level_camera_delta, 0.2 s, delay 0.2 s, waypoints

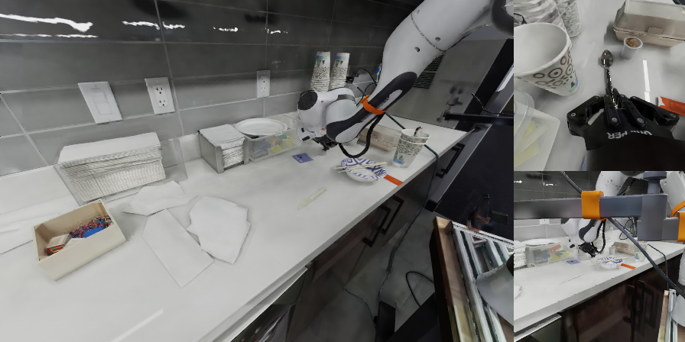R 331 384 817, 49 71 51, 72 1 -70, 14. Camera 402, 0 54 84, 100 -1 0

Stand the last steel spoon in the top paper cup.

R520370480495506508486
